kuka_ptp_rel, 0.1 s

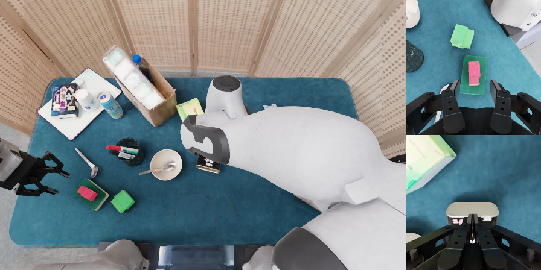R joints 35 12 -9 -139 13 142 -18, 411 -45 81, -16 3 -99, -21 -98 0, 1. L joints 4 -11 41 -150 -2 116 116, 238 442 153, -21 -41 -88, -89 45 1, 46. Camera 151 -4 855, 36 0 -93, 4 -100 2

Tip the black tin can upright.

R: PTP_REL {A1 -0.07, A2 0.56, A3 0.10, A4 -0.26, A5 0.37, A6 0.75, A7 -0.36}
R: GRIP(0.3)
